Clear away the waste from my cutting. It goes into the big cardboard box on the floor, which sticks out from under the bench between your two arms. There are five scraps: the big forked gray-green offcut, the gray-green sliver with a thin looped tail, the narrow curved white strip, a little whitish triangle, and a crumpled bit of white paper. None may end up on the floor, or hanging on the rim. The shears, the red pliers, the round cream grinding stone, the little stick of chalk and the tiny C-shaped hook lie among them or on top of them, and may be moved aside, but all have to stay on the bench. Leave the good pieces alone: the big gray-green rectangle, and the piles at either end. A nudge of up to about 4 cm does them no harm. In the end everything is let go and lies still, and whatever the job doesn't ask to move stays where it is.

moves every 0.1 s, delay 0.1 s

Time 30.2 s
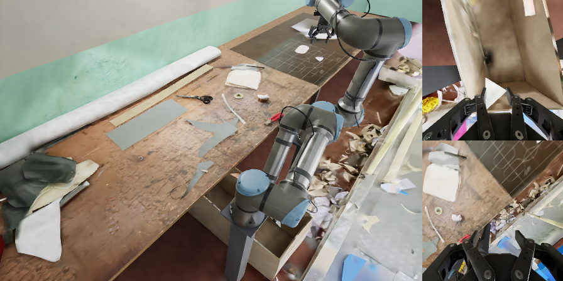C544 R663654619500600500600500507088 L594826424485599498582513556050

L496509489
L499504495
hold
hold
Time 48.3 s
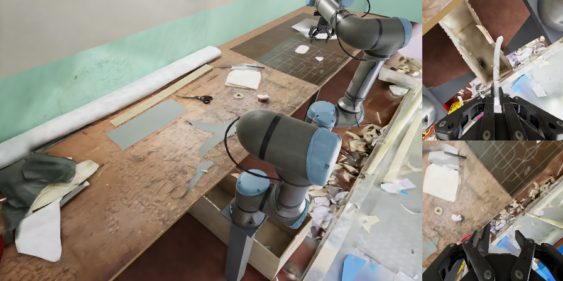C544 R663654619500600500600500507088 L606730435497600503597502524013

L500555534499493504490
L497561530500493505490
L493565526499493505490
L489569519499493506490
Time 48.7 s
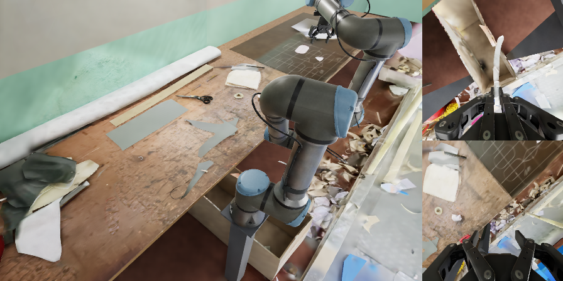C544 R663654619500600500600500507088 L606749446492600502595507532013

L486570514499492505490
L483571508499492505490
L479570502499492505490
L476568496499493505490
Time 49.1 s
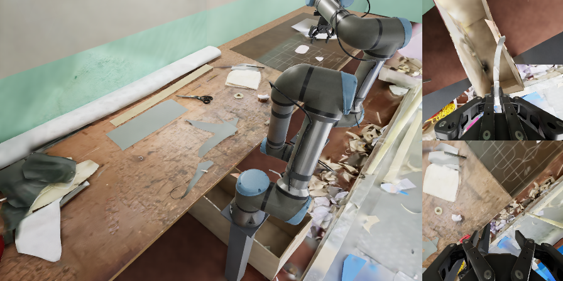C544 R663654619500600500600500507088 L599778451484599499590515541013

L475565490499493505490
L474561485499494505490
L474555481499494504490
L474549479499494504490
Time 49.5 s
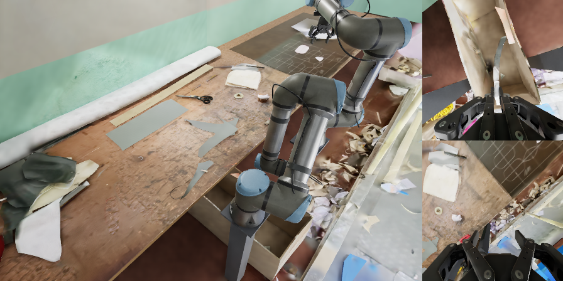C544 R663654619500600500600500507088 L591798447479598497586519548013

L475542477499494503490
L478536477500495503490
L481529479500496503490
L484523481499497503490
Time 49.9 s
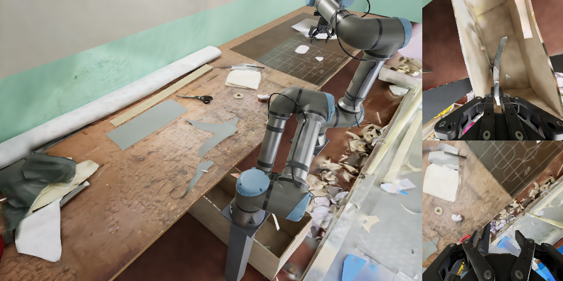C544 R663654619500600500600500507088 L582814438475597495581523554013

L488516486
L493510492
L497505497
L499501499
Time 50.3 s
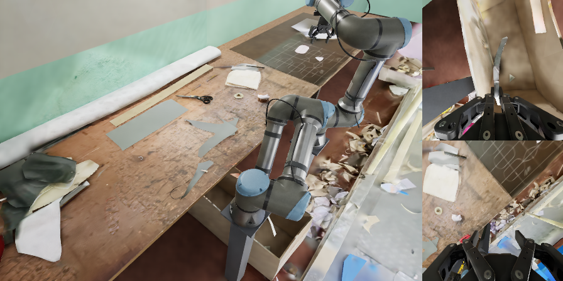C544 R663654619500600500600500507088 L579818434474596494580525555013

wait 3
L501504501
L503515506
L506531512
L509547516
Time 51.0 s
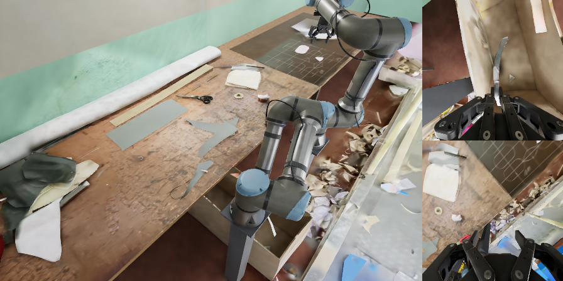C544 R663654619500600500600500507088 L580823437474596494580525555013

L512562519
L514574520
L514584520
L513591517
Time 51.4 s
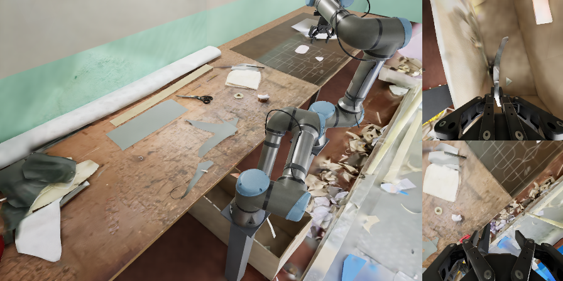C544 R663654619500600500600500507088 L584845443474596494580525555013

L512596513
L510598508
L508597503
L505594497
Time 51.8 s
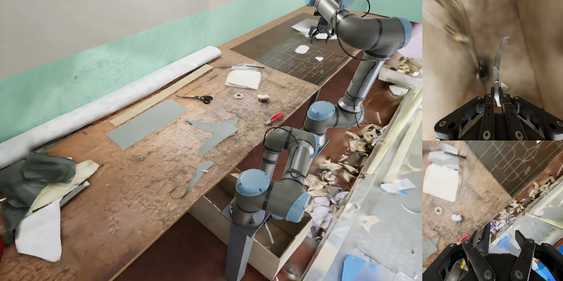C544 R663654619500600500600500507088 L588880448474596494580525555013

L503588492499499500490
L501581488
L499570486
L498560486
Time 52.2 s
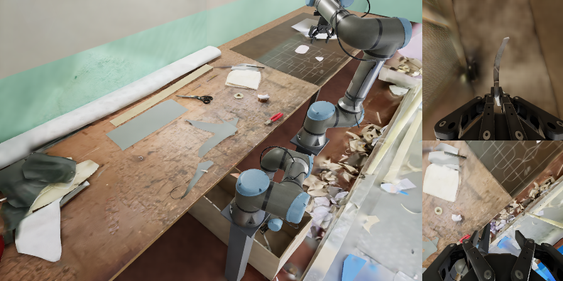C544 R663654619500600500600500507088 L589911446474596493579525555013

L497548486
L497535488
L498521491
L499509495
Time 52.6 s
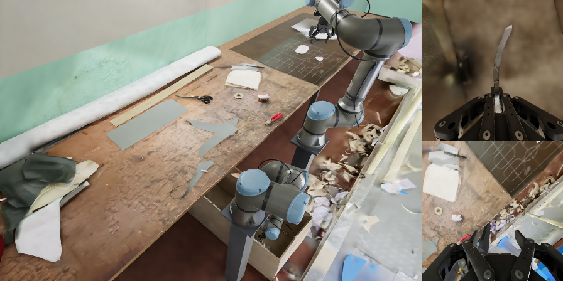C544 R663654619500600500600500507088 L588928442474596493579525555013

L500503498
hold
hold
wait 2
L500500498499501499515
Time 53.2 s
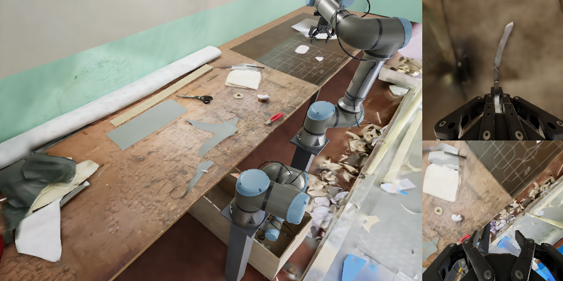C544 R663654619500600500600500507088 L588929442474596493579525555013

L500499498499501499515
L503481496499501498515
L506464496499500497507
L510445496499500496500
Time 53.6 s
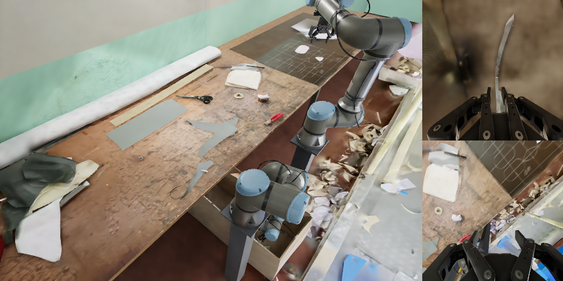C544 R663654619500600500600500507088 L589924440476597492580525554028

L510441496499500495500
L510437496499500495500
L510437496499500495500
L510436497499500495500
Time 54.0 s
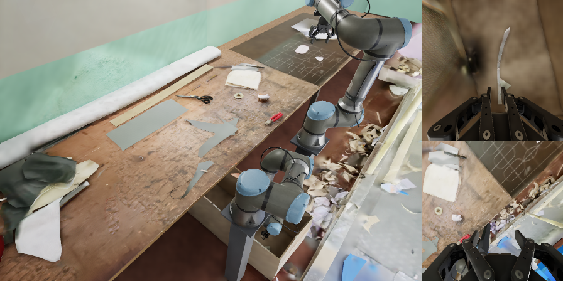C544 R663654619500600500600500507088 L592901437482598490582521554028

L510436497499500495500
L509436498499500495500
L508436498499499495500
L507436500501500495500
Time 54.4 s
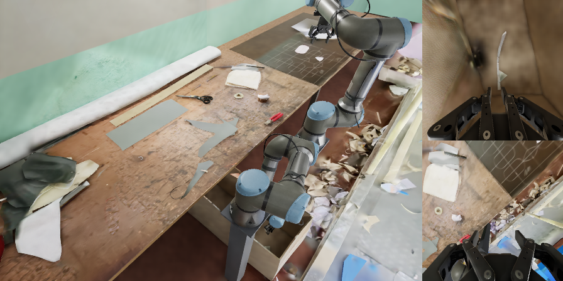C544 R663654619500600500600500507088 L595881435487598488583517553028

L506436500502500496500
L505436502503500497500
L505436501503500497500
L505436502504500497500
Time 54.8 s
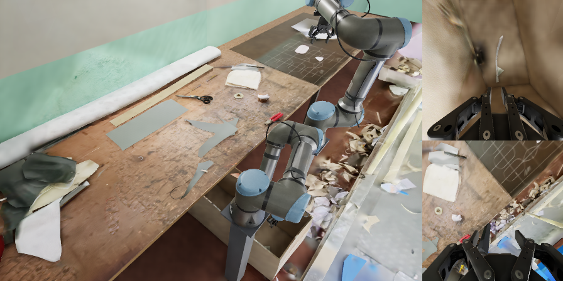C544 R663654619500600500600500507088 L597855435492599491583512554028

L504436503504500497500
L503436504503500498500
L503435504503500497500
L502436505503500497500
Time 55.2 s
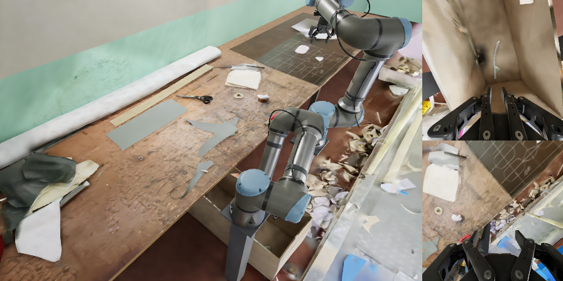C544 R663654619500600500600500507088 L598834436495600494584507554028

L500436506503500497500
L499436507503500498500
L497435507503500497500
L496436508503500498500
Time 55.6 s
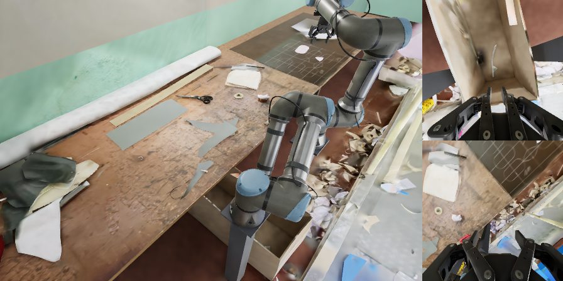C544 R663654619500600500600500507088 L598811437499600498584503554028

L494436508
L493437509
L491436510
L489437511
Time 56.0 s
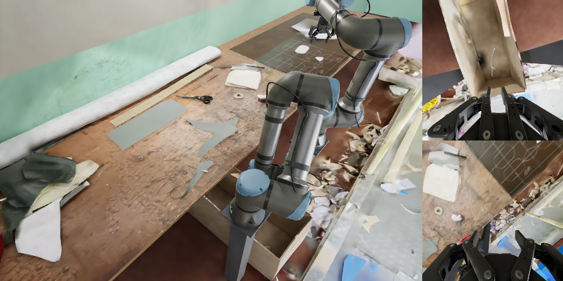C544 R663654619500600500600500507088 L596787440500600499584501554028

L487437511
L484439512
L483439512
L480440511
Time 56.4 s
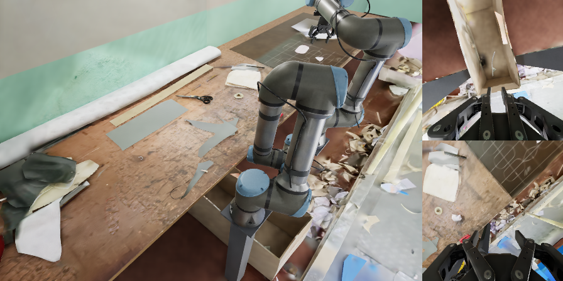C544 R663654619500600500600500507088 L590762444500600499584501554028

L478440511
L475441510
L474441510
L472442509
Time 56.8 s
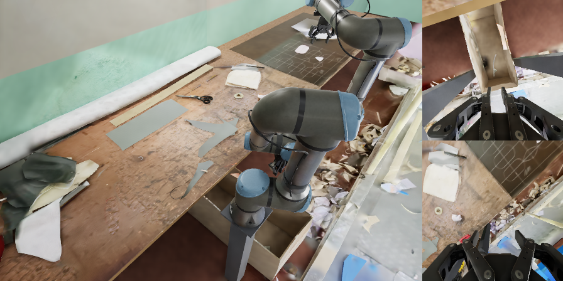C544 R663654619500600500600500507088 L582740448500600499584500554028

L470443509
L468444508
L467445508
L465446506
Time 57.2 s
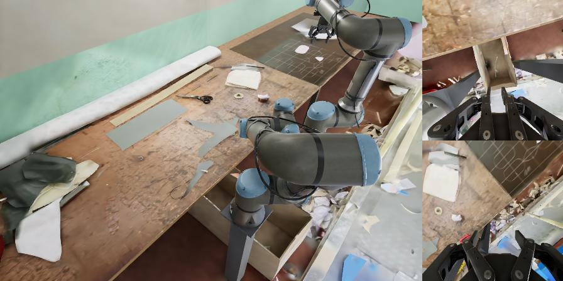C544 R663654619500600500600500507088 L570720451500600499584500554028

L464447506
L477466503
L490486502
hold
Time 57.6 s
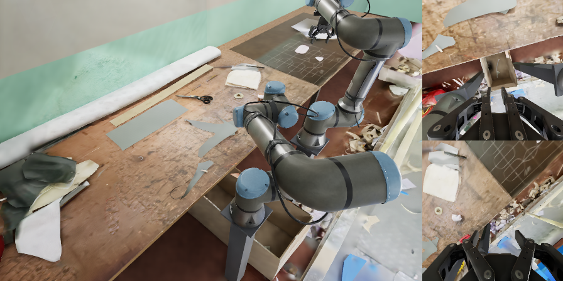C544 R663654619500600500600500507088 L561706452500600500584500554028

hold
L497502502500499500500
L487505506500496500500
L473509512500492500500
L457514516500488500500
L445518517500485500500
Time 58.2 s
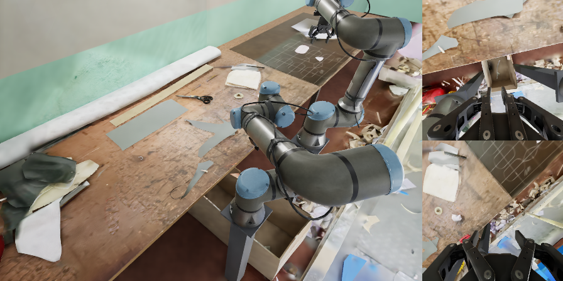C544 R663654619500600500600500507088 L555708455500600500580500560028

L434522513500482500500
L427523506500480500500
L422525498500479500500
L422525489500479500500
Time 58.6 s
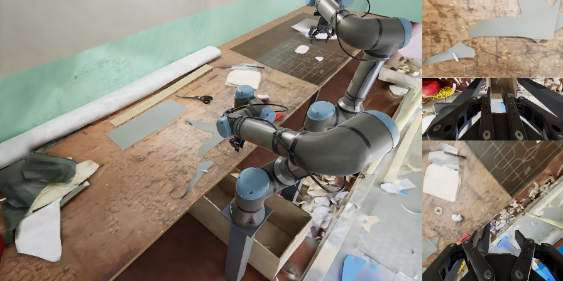C544 R663654619500600500600500507088 L531716459500600500564500577028

L425525481500480500500
L432522475500481500500
L442520472500483500500
L454517472500486500500
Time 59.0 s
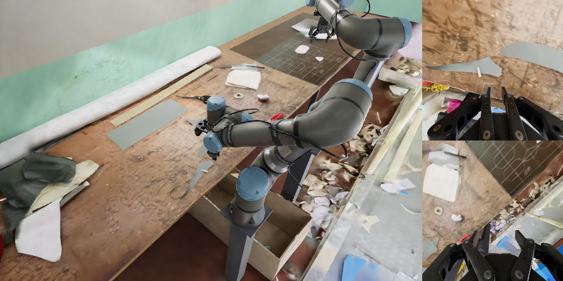C544 R663654619500600500600500507088 L504725453500600500543500590028

L466513476500489500500
L479508484500493500500
L491503493
L498501498
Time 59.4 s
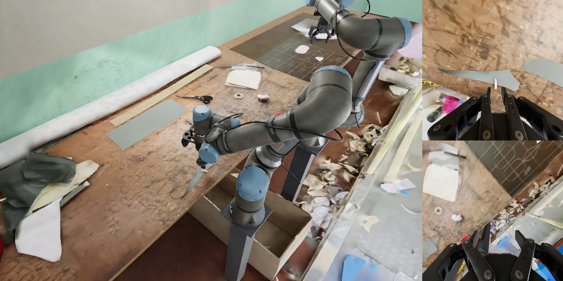C544 R663654619500600500600500507088 L493729445500600500531500595028

hold
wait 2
L500510501
L501529503500499501500
L503537503500498500500
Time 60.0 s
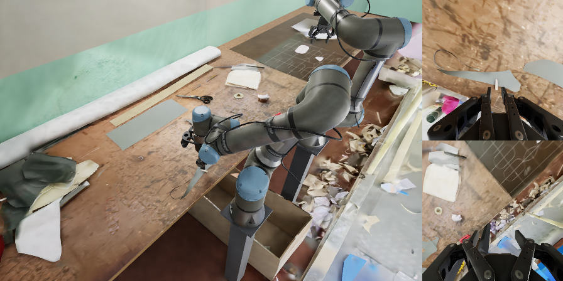C544 R663654619500600500600500507088 L492733446500600500531500595028

L504524501
L502507500
hold
hold
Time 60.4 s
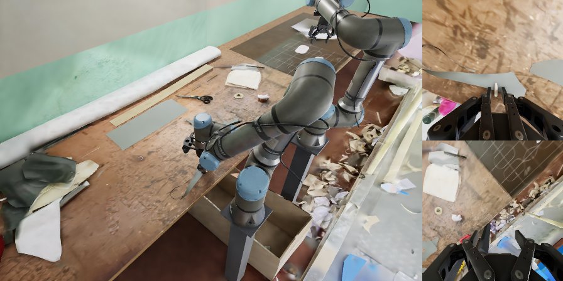C544 R663654619500600500600500507088 L493739446500600500529500596028

hold
L500500500500500500472
L500500500500500500472
L500500500500500500473
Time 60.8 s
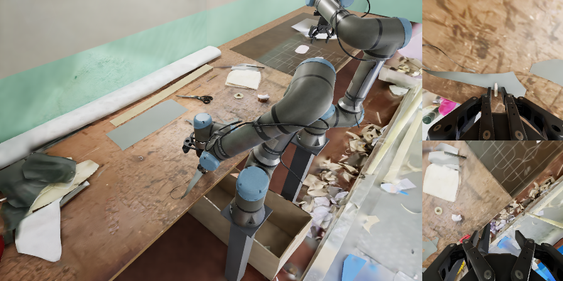C544 R663654619500600500600500507088 L493739446500600500529500596012

L500500500500500500488
L500499500500500500494
L500499500500500500494
L499486501500500500494
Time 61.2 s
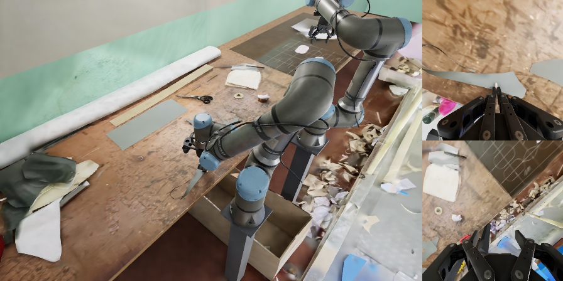C544 R663654619500600500600500507088 L493739446500600500529500596006

L497473501
L488459504
L481455506
L471455510
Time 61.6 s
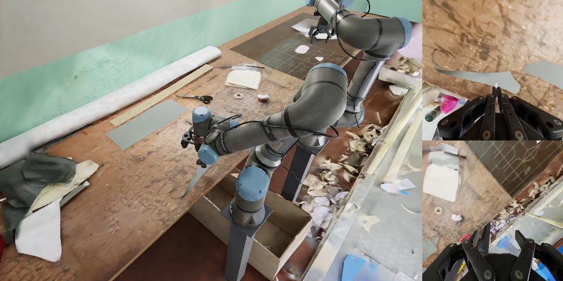C544 R663654619500600500600500507088 L491729447500600500529500596006

L467458511
L477475507
L491489502
hold
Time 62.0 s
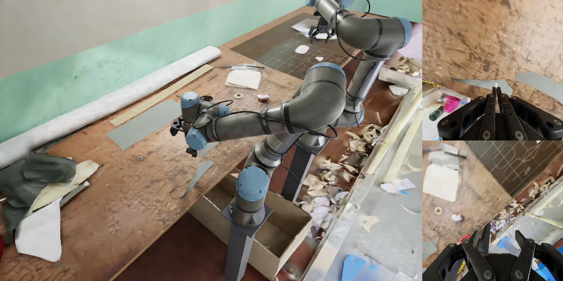C544 R663654619500600500600500507088 L482716450500600500529500596006

hold
L495505502
L483516506
L469531511
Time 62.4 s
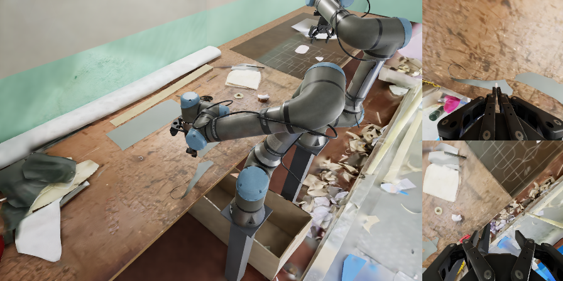C544 R663654619500600500600500507088 L480718451500600500529500596006

L459543513
L459550513
L466548510
L478534507
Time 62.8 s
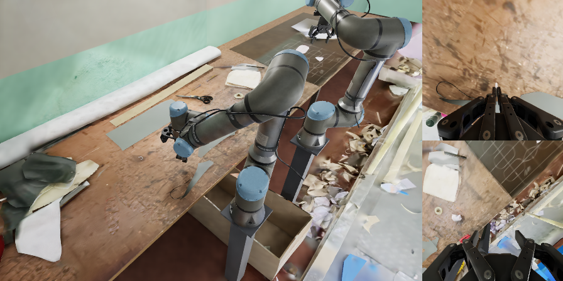C544 R663654619500600500600500507088 L466735455500600500529500596006

L490516503
L496503501
hold
hold
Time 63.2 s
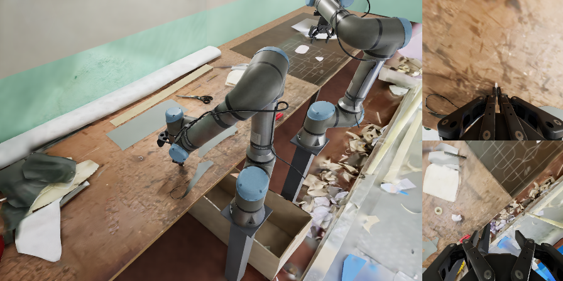C544 R663654619500600500600500507088 L464739456500600500529500596006

hold
L499499500500500500526
L500499500500500500526
L500488500500500500526
L501477499500500500515
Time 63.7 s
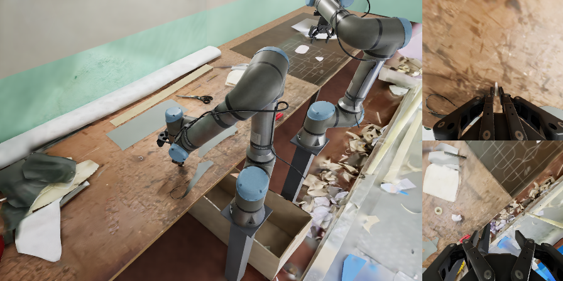C544 R663654619500600500600500507088 L464738456500600500529500596029

L506464496
L511460493
L518459489
L522462487
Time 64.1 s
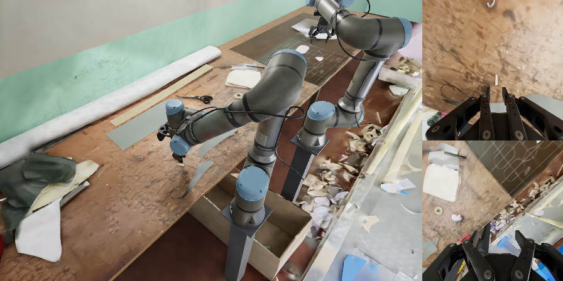C544 R663654619500600500600500507088 L466726454501600500529500596032

L516477490
L508491496
hold
hold
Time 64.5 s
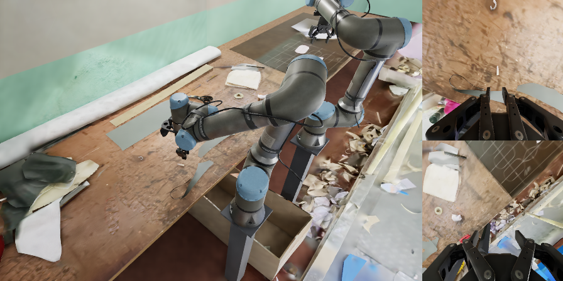C544 R663654619500600500600500507088 L471719451500600500529500596032

L501501499500499500500
L503502498500495500500
L505503496500489500500
L508504495500483501500
L510505493500479501500
L512507492500475501500
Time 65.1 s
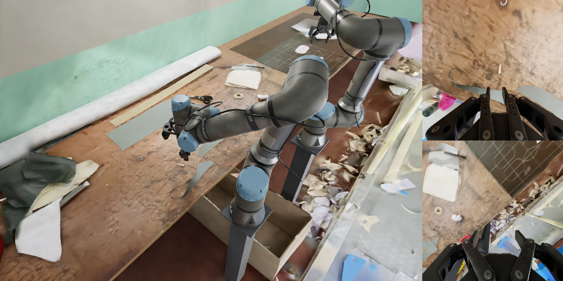C544 R663654619500600500600500507088 L473720450500600500515500599032

L513508490500472500500
L515509490501470500500
L516509490501468500500
L517510490500467500500
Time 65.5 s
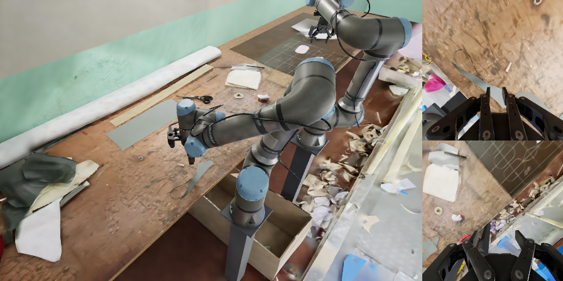C544 R663654619500600500600500507088 L478723446500600500479500598032

L516510490500467500500
L516510491500469500500
L515509492500470500500
L514509493500473500500
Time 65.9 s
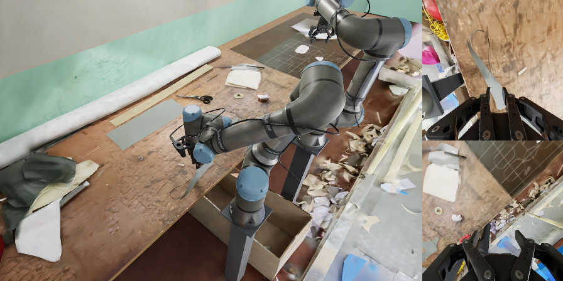C544 R663654619500600500600500507088 L484727443500600500442500581032

L512508493500476500500
L510507495500480500500
L507505496500485500500
L505503498500491500500
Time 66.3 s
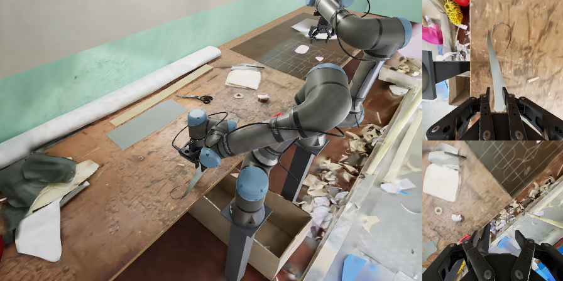C544 R663654619500600500600500507088 L488729440500600500421500561032

L502501499501496500500
hold
hold
hold
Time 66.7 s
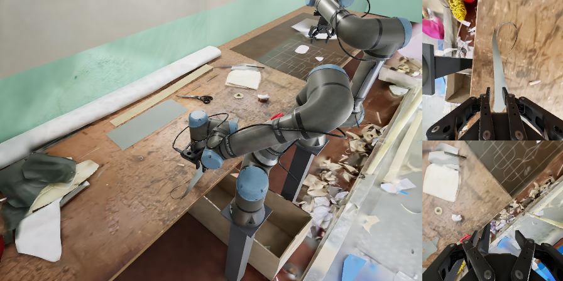C544 R663654619500600500600500507088 L489730440500600500417500556032

hold
L499507500
L498521501500498500500
L498533501
L500530501500497500500
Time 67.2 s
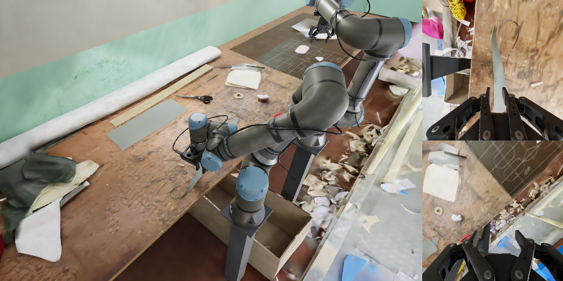C544 R663654619500600500600500507088 L489736440500600500416500554032

L500515501
L500503501
hold
hold
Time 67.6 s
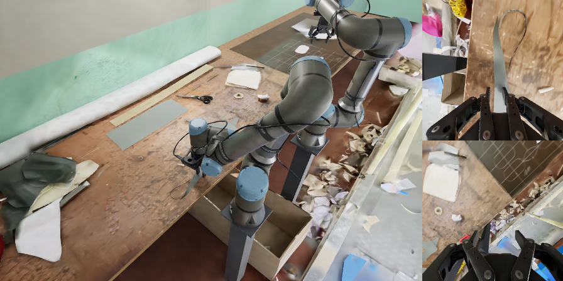C544 R663654619500600500600500507088 L489740440500600500416500554032

hold
hold
L499500500500500500468
L500500500500500500468
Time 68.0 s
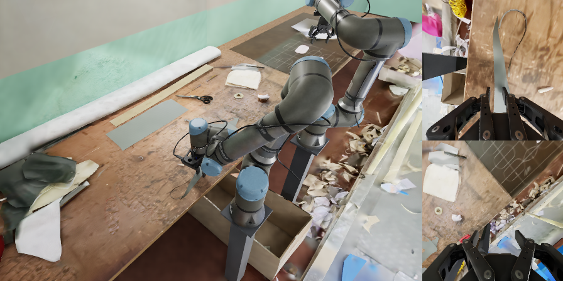C544 R663654619500600500600500507088 L489740440500600500416500554031

L500501500500500500469
L500501500500500500484
L500501500500500500492
L500501500500500500492
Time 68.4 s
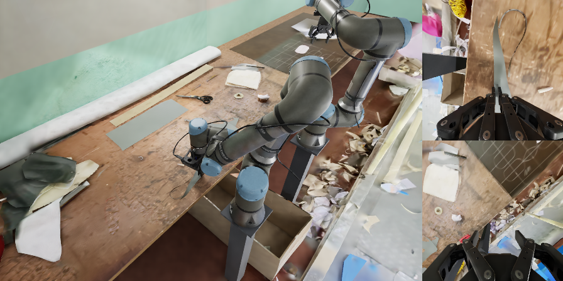C544 R663654619500600500600500507088 L489740440500600500416500554009

L500485500500500500492
L500469500
L499451500
L499446500
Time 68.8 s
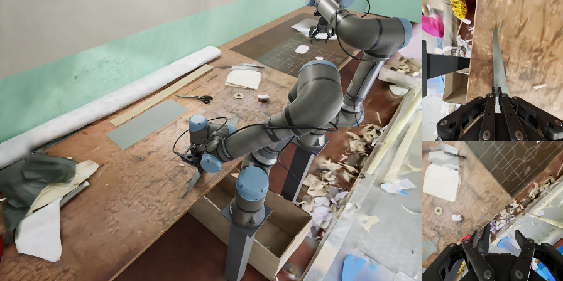C544 R663654619500600500600500507088 L489731440500600500416500554009

L499442500
L499442500
L499442501
L499442501
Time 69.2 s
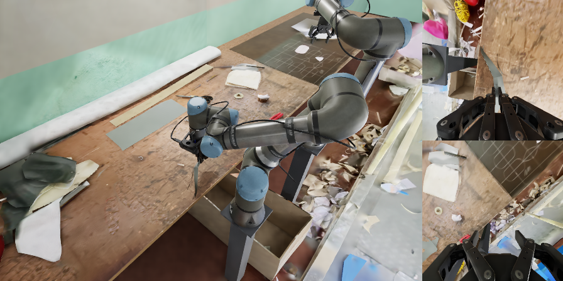C544 R663654619500600500600500507088 L489713440500600500416500554009

L499442501
L499442500
L499463500
L500485500
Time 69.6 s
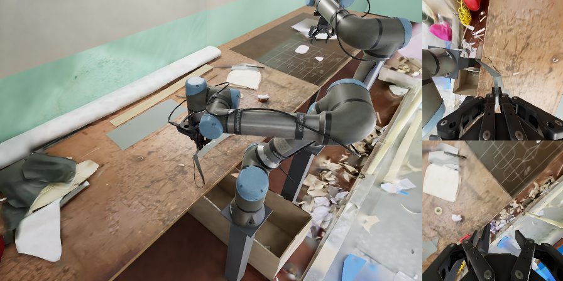C544 R663654619500600500600500507088 L488692441500600500416500554009

hold
hold
L502500501500501500491
L507500506500504500491
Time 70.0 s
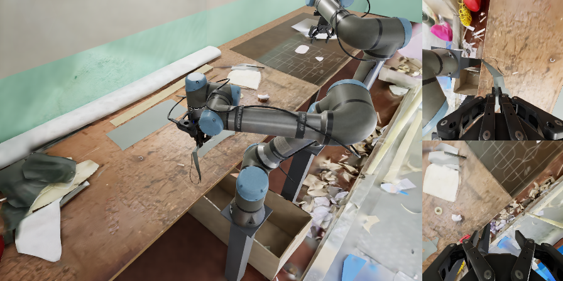C544 R663654619500600500600500507088 L489690441500600500416500554009

L515501512500508500491
L525502518500513500491
L534502522500517500491
L542502524500521500491
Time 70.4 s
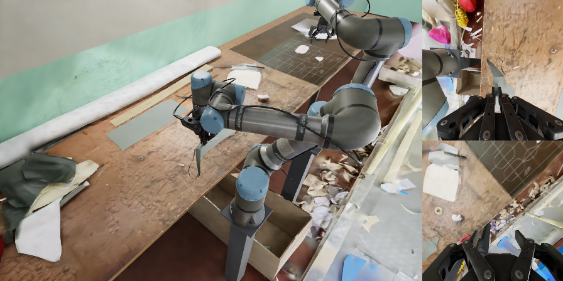C544 R663654619500600500600500507088 L495690445500600500422499563009

L549503524500524500491
L557503522501527500491
L563503519501529500491
L568503515501531500491
